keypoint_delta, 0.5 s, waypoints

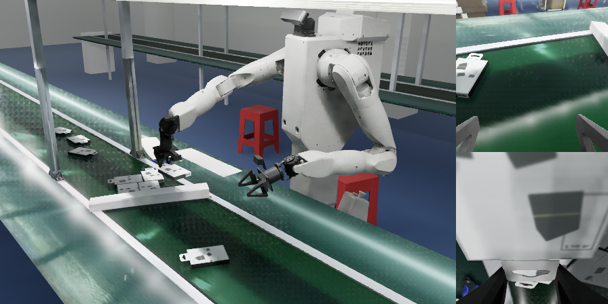R -304 786 1984, -15 97 18, -76 0 -64, 43. L 66 728 1579, -89 34 -30, -33 -2 94, 87. Camera 879, 0 34 94, 100 0 0

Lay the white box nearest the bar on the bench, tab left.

R556500488464500493507500470 L500500500505500486496500512
